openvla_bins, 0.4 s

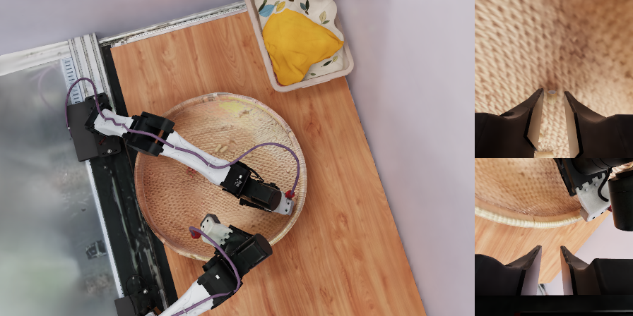R 44 218 1250, 15 -30 94, 51 -79 -33, 23. L 59 117 1463, 41 26 87, -31 94 -14, 26. Camera 1493, 2 -16 -99

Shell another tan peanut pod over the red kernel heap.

128 128 128 128 128 128 67 133 124 98 116 149 157 78
